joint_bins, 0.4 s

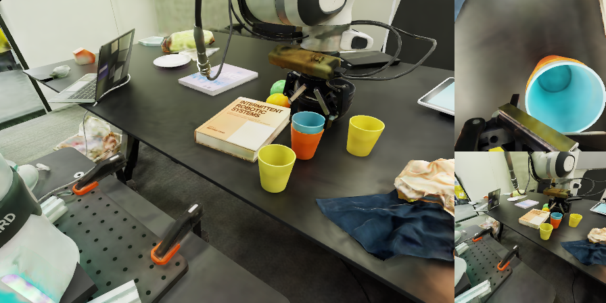R joints -3 33 -5 -115 2 149 -2, 591 -94 96, 0 -1 -100, 15 99 -1, 91. Camera 40 -310 412, 61 53 -58, 65 -76 -2

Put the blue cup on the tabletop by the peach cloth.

128 128 128 129 127 126 129 143
